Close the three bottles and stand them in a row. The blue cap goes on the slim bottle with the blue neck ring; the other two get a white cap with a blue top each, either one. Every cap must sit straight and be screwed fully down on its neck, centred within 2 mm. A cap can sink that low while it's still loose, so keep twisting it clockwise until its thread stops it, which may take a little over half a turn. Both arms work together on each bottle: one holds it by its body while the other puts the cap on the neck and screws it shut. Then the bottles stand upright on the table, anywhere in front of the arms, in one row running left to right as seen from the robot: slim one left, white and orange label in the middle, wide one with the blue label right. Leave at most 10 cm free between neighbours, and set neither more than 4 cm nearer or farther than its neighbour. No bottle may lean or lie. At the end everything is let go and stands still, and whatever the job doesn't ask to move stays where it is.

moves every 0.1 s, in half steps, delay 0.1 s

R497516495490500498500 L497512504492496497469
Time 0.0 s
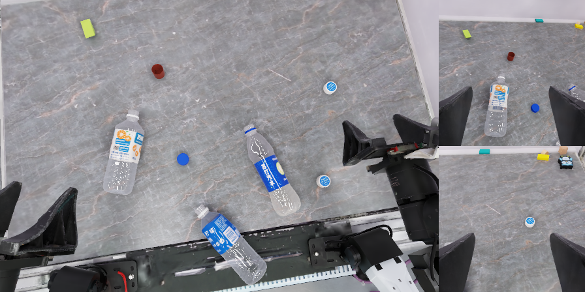C579 R566619284486520597599497515086 L437604257512509599597477490085

R493532491480498497500 L494524509485490493469
R475558480461492494500 L504554525464484486477
R458572471447488491500 L514578539446478481500
R441572462437484490500 L529596547435474477500
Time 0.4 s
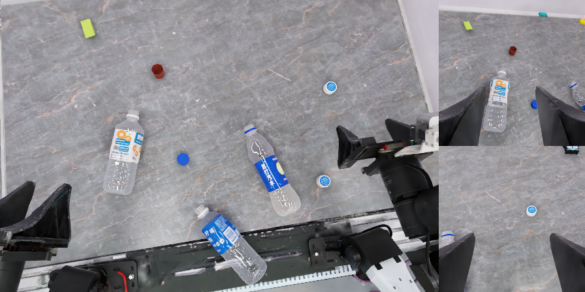C579 R564626283484532593598496518086 L438609258510519598597475495055

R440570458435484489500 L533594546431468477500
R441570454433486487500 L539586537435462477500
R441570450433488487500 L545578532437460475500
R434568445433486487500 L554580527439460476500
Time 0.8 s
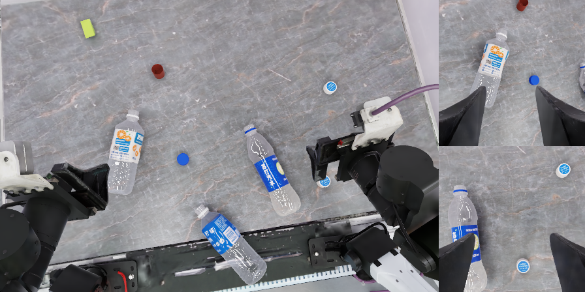C579 R551641278478568570595497532086 L446630267502559581594471519055

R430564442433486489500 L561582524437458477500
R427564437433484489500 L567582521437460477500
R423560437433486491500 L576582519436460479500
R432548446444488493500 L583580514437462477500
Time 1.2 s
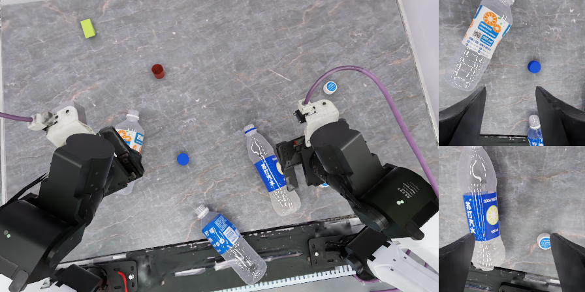C579 R540656270482590538591501541086 L456648271494585553586477545055

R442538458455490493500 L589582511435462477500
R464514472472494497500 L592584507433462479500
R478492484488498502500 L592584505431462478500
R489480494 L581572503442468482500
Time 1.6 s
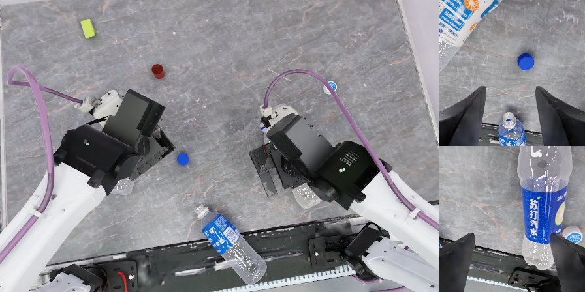C579 R534663266485597519590505544086 L468665275495598521576490565055

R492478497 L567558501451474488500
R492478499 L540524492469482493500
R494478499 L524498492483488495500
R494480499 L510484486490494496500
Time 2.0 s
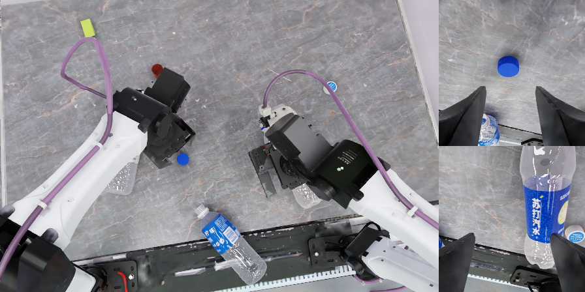C579 R534663266485597519590506544086 L476674277498600503569499572055

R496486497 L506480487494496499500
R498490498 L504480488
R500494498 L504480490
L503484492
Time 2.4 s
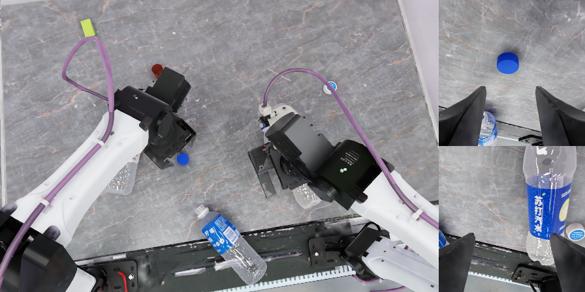C579 R533661265484597519590506544086 L477674276499600501568500573055

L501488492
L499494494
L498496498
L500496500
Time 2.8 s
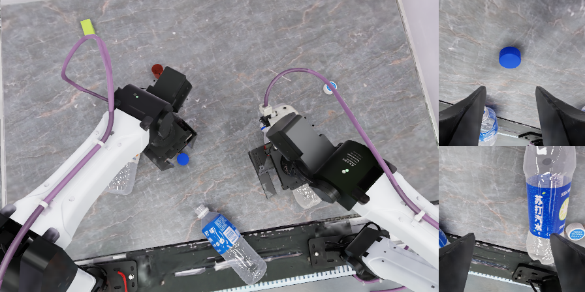C579 R533660265484597519590506544086 L477673275499600499567502574055

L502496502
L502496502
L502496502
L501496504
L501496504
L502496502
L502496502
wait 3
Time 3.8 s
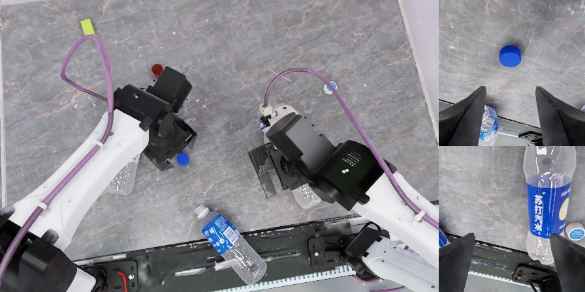C579 R533660265484597519590506544086 L477672275499600499567502574055

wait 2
R508502503500494498500
R515502505501490496500
R538500514503484494500
R560500520505480493500
R564516521498484488500
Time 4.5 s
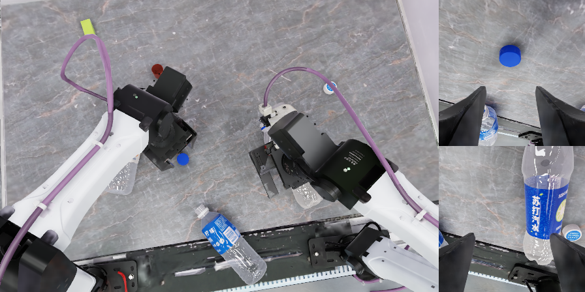C579 R535660267483597519588506546086 L477672275499600499567501574055

R557538513487486482500
R531586507476488476500
R513626504468490472500
R511626494473492477500
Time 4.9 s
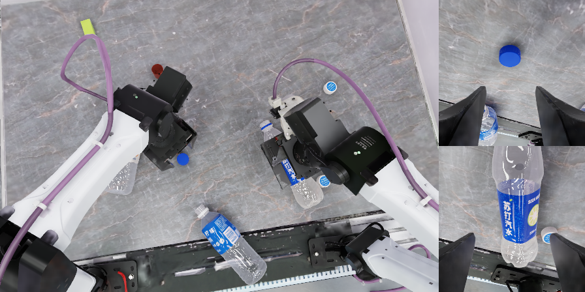C579 R541667271491599513587501550086 L477672275499600499567501574055

R514606486482494485500
R512558490493494495500 L503510505502500498500
R505528497 L509520510507500497500
R502518500 L507552505
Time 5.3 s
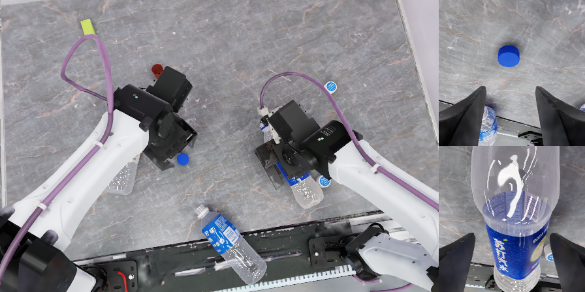C579 R543678269496600506586500550086 L477672276499600500567500574055

R505516495 L503584492
R508516491495496495500 L493594479493500503500
R510516489495496495500 L489588478491498505500
R510516489495498495500 L494562489493498505500
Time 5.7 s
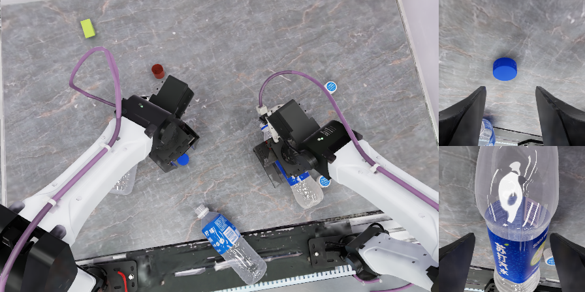C579 R542679270495600507586500551086 L478680275501600503568497574055

R510512491 L492552487491498505500
R505504497498500498460 L490542484491500505500
R500500500500500500460 L489538480489500506500
R500500502500500500460 L487538478489500506500
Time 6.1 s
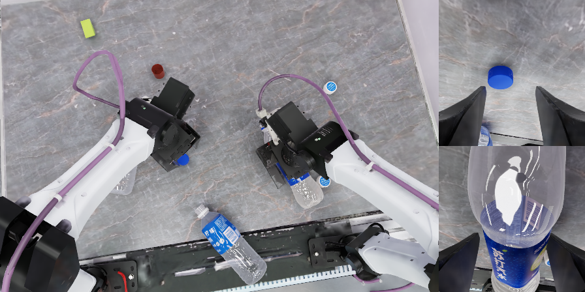C579 R543680269497600505585500552050 L479681277502600505567495574055

R500500502500500500460 L485538477487500506500
R500500502500500500460 L487534478489500506500
R500498502500500500460 L492522487491500505500
R500498500500500500460 L497508495
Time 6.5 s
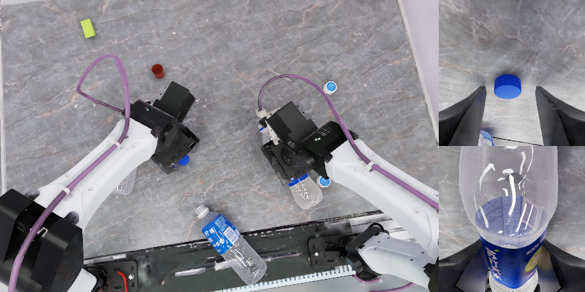C579 R543680269497600505585500552047 L478686274499600500567501574055

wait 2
R505484497498500498490
R510470491497498495490
R501432504516488503490 L500498500500500500460
R488394522535478510490 L500498500500500500460
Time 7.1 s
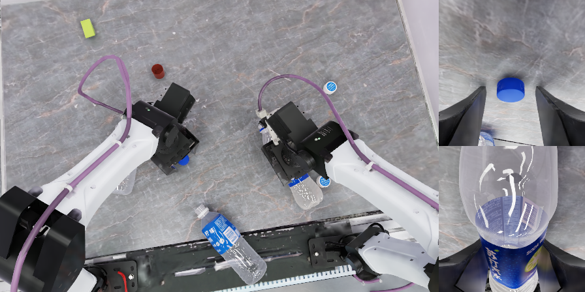C579 R543680268498600504585500553047 L478686274499600500567501574049

R468364545556468519490 L499482492496500499460
R453350563569462523490 L497466481492502499472
R439358573571460524490 L489426492485494481472
R434372580571460522490 L485388508482486461472
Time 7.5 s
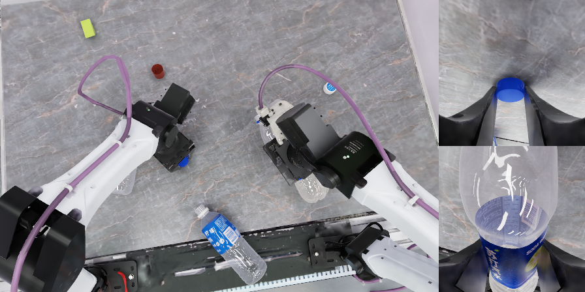C579 R539661273484595528575493565047 L477686271498600495567505574029

R420380594575460524490 L470342532492470450490
R408380604581460527490 L452314543501458447490
R399384607586460532490 L465288531510454451490
R393386608590460535490 L483280517514454454490
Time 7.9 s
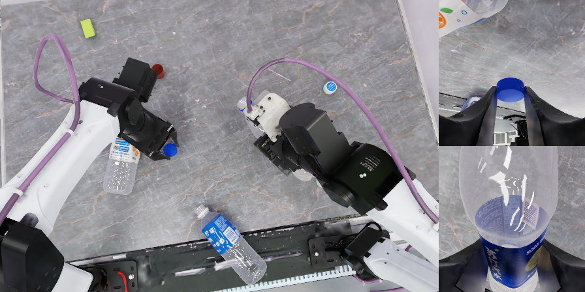C579 R530652282471584546564481575047 L471669279518598494553496585029

R392396604589460537490 L497280506513452456490
R393406596588460535490 L506284501511448455490
R392408590587458537490 L513288510514444454490
R387410585587458537490 L517290519516438454490
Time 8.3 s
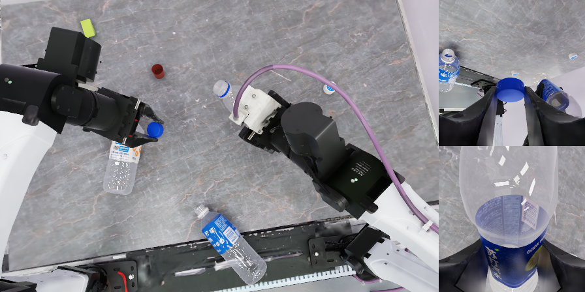C579 R518644295452560564553461576047 L470638283536593509530479593029

R390416575585458536490 L534312530518440452490
R395414570585458536490 L546334540520444453490
R413426559572464532490 L550388530515454460490
R431438548558472528490 L553426523512464465490
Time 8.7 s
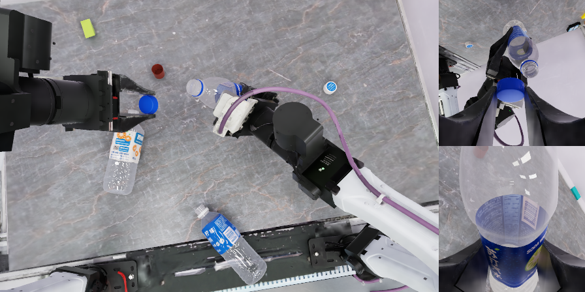C579 R503644305432532566541442570047 L474614289547583529495470595029

R459438530543482523490 L538448514512476474490
R475438514531488521490 L521460509511484482490
R485440504523492518490 L507462509512490486490
R491448503518494515490 L505466507514496490490
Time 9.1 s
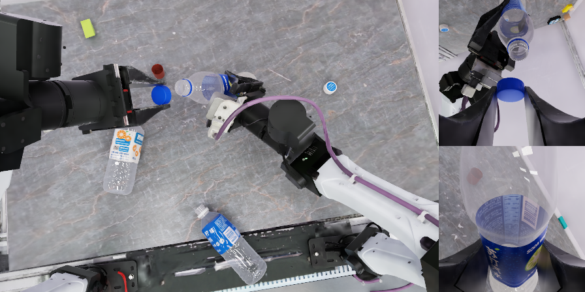C579 R498642309427522565539436566047 L478611291550580534484471594029

R494458501514496512490 L504468503513498492490
R496466499511498510490 L504470499513500494490
R498470500509498510490 L503472496511500494490
R498476500507500507490 L503478496509502495490
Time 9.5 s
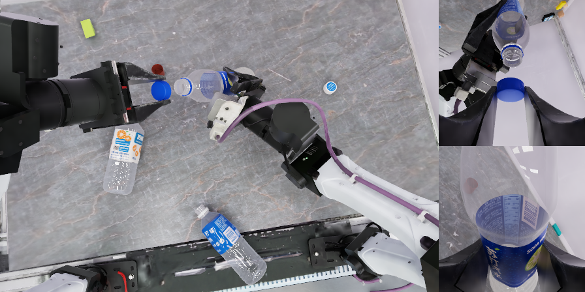C579 R498639309425516564540434564047 L478609292551578537481468593029

R500482500503500505490 L504492499
R500486500 L504502501
R502492498 L504506503
R502492498 L502506500
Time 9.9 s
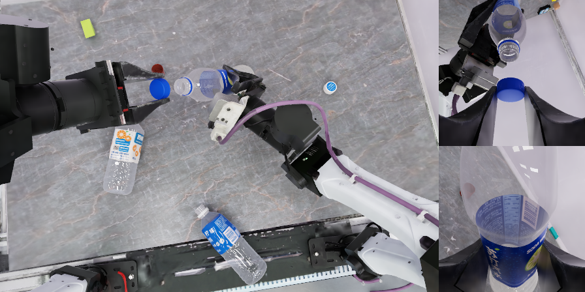C579 R497637309425514564541434563047 L478606291553575540481465592029

R500492498 L502506500
R500494498 L500506502
L500506502
L500506502
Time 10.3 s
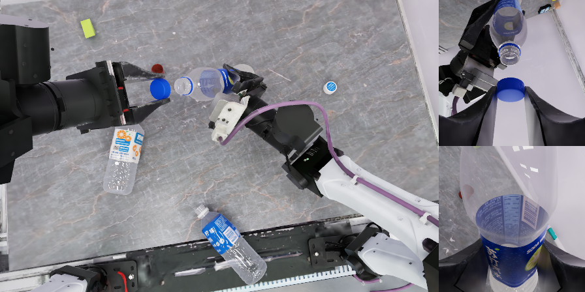C579 R498636309424512564542434562047 L478606291553575540481465592029

R500504500 L500506502
R500504500 L500506502
R500504500 L500504500
R500504500
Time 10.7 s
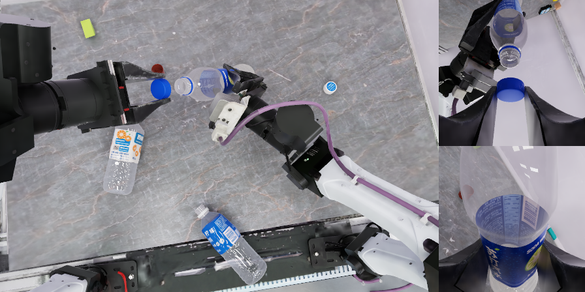C579 R498636309424513564542434562047 L479607292553575539481466592029

hold
hold
hold
hold
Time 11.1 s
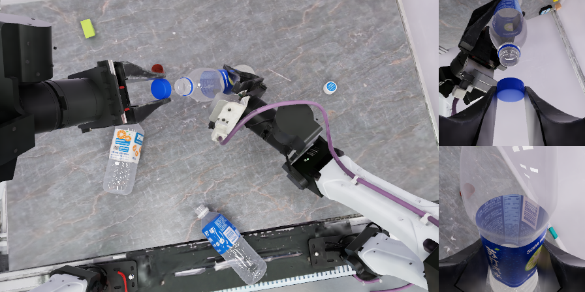C579 R498637309425514564541434563047 L479607291553575539481466592029

hold
L509514506498502498490
L518526511499504496490
L526536516501506496490
L531538521503506496490
L530530525506506499490
L528520525508504499490
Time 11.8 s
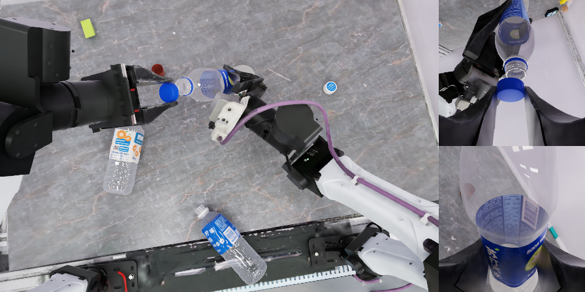C579 R498637309425514564541434563047 L481613292554576536484468593029

L530524529510504500490
L532534530510504500490
L522530526508502501490
R498492502 L515526521
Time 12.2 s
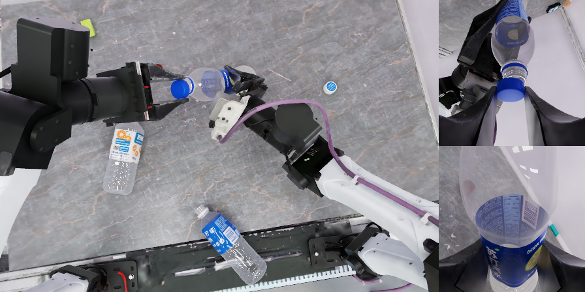C579 R499638309426516566542435563047 L486616295556574537486464592029

R494486499505498505490 L510522512507508507490
R490484496505496505490 L509522506512516512490
R490484496505496505490 L510524502521530520490
R490484496505496505490 L510526500530542525490
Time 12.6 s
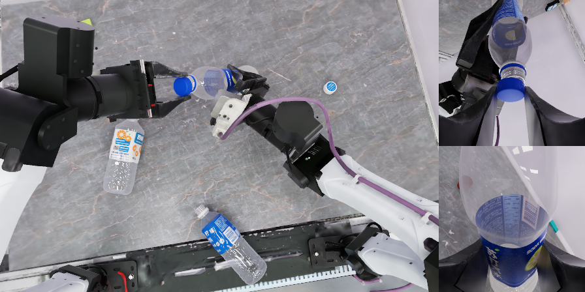C579 R500639310427517566542435563047 L486616296556574539490460591029

R490484496505496505490 L508526501536552530490
R490484496505496505490 L508526501537558532490
R490484496505496505490 L509522506539560533490
R496492499 L507514507541560533490
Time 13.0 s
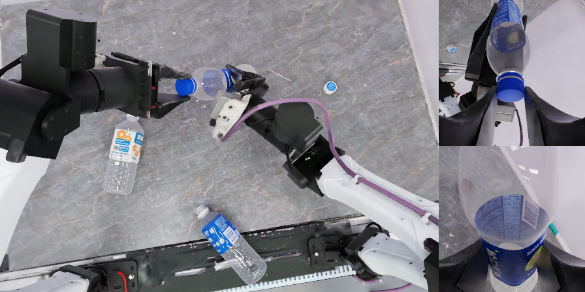C579 R499638309426515565542434563047 L487617297556573539519443580029

R496492499 L503510507532544526490
R496494499 L503512505519528517490
R496498499 L503516505510514512490
L501516504505508509490
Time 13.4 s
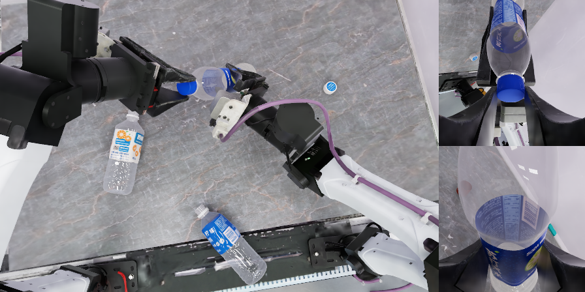C579 R499637309426514566543434562047 L487616296557573539537436567029

L503516507501504506490
L503516507501502506490
L503516507
L503516507
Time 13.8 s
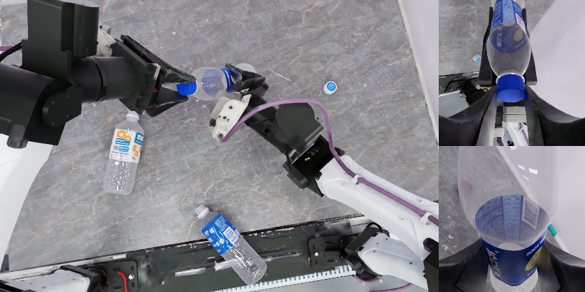C579 R499637309426514566543434562047 L487617296557573539539435565029

R498496500 L503512505
R498494500 L504510503
R498492498 L504506503
R498490498 L504506501
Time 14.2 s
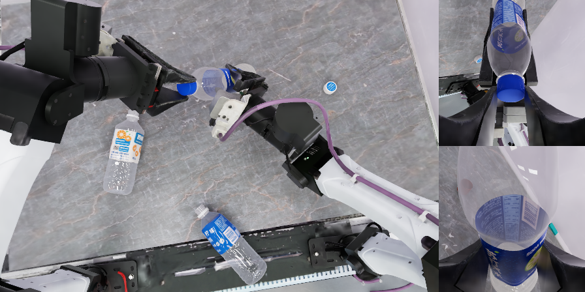C579 R499638310426515566542434562047 L487617297556573538540435565029

R498492498 L504506503
R498492498 L504506503
R498492498 L504506503
R498492498 L502506502
R498492498 L502506502
R498492498 L502506502
R498492498 L502506502
R498492498 L502506502
R498492498 L500508500507510507490
R498492498 L498512498514522514490
R498492498 L497516495530544525490
R498492498 L495518493541560535490
R498494498 L496516497552574543490
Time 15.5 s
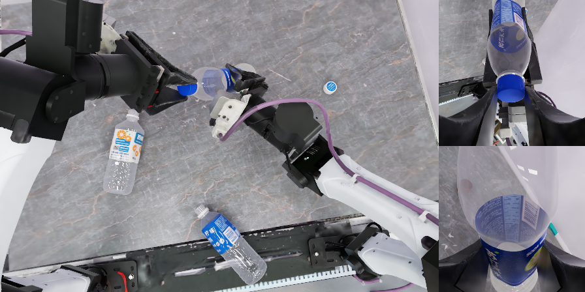C579 R499638310426515566542434562047 L487617297556573539554432550029

R498494498 L498514502557580548490
R498494498 L499510508561584549490
R498494498 L502508512565588547490
R498494498 L502506514569590548490
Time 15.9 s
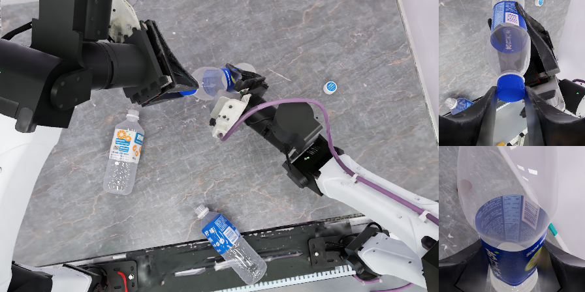C579 R499638310426514566543434562047 L488617297555574538576437513029

R496496497 L502506514571590546490
R497496495 L502504514573590547490
R497496495 L503504517573592547490
R497496495 L508502513573594547490
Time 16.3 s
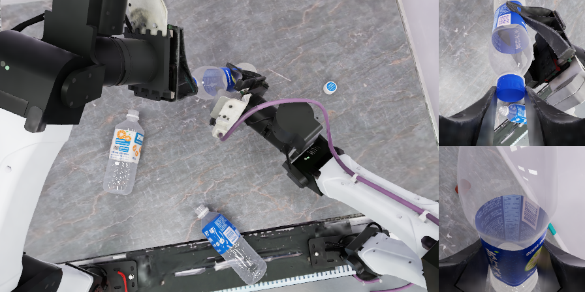C579 R499637310426514566543434562047 L488617297555575538582461458029

R497496495 L513500508577598547490
R497496495 L511500510559576536490
R495496495 L511498510541554523490
R495498495 L511498510525532510490
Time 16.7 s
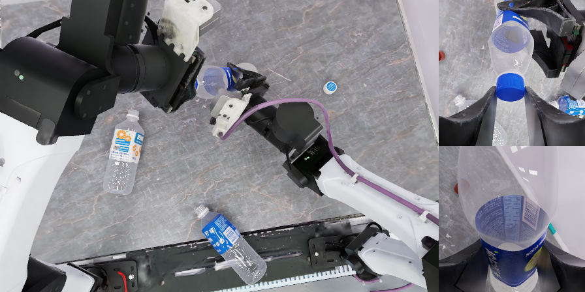C579 R499637310427514567543434561047 L488618297553576538566491425029

R495498495 L511496510516520503490
R495498495 L505488505512514500490
R495498495 L498478502511512498490
R495498495 L492470497511510498490
